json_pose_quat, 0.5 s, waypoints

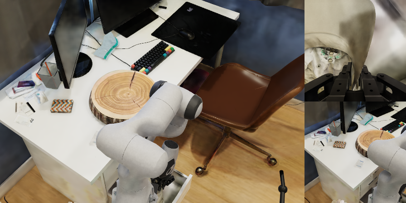R 239 -72 -342, -22 10 -97, 36 -92 -18, 10. Camera -575 -172 1304, 64 11 -76, 18 -98 0
{"arm": {"position": [0.239, -0.072, -0.342], "rotation": [0.073, -0.974, -0.191, 0.098], "gripper": 0.010}}

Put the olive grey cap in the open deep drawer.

{"arm": {"position": [0.237, -0.071, -0.344], "rotation": [0.074, -0.974, -0.192, 0.098], "gripper": 0.040}}
